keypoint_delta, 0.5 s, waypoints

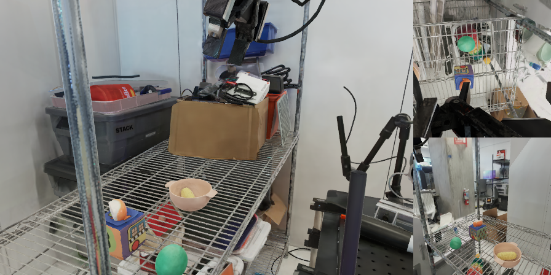R 24 39 468, -30 95 -7, -42 -19 -89, 88. Camera 469, 0 31 95, 100 0 0

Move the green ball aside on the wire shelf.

R416693534566498501519521526
